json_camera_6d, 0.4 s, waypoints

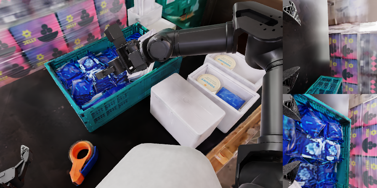R -156 -104 790, -58 7 81, 66 -54 52, 92. L -486 208 661, -48 -50 72, 87 -39 31, 92. Camera 804, 0 -61 -79
{"right": {"position": [-0.156, -0.104, 0.790], "rotation": [-0.475, -0.838, -0.269, 0.660, -0.541, 0.521], "gripper": 0.092}, "left": {"position": [-0.486, 0.208, 0.661], "rotation": [-0.131, -0.774, -0.620, 0.866, -0.394, 0.309], "gripper": 0.092}}

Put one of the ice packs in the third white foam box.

{"right": {"position": [-0.172, -0.050, 0.857], "rotation": [-0.399, -0.916, -0.036, 0.871, -0.390, 0.299], "gripper": 0.092}, "left": {"position": [-0.486, 0.208, 0.661], "rotation": [-0.131, -0.774, -0.620, 0.866, -0.394, 0.309], "gripper": 0.092}}
